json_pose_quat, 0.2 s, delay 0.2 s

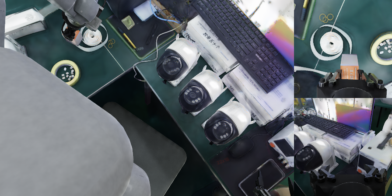R 295 -447 218, 76 32 -57, 37 -93 -2, 89. L 339 396 106, -6 34 -94, -99 -15 0, 36. Camera 104 -115 1075, 19 13 -97, 57 -82 0
{"right": {"position": [0.295, -0.447, 0.218], "rotation": [0.099, -0.870, -0.161, -0.455], "gripper": 0.089}, "left": {"position": [0.339, 0.396, 0.106], "rotation": [0.112, -0.747, 0.642, 0.134], "gripper": 0.036}}

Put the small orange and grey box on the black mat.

{"left": {"position": [0.424, 0.304, 0.101], "rotation": [0.127, -0.662, 0.729, 0.116], "gripper": 0.001}}
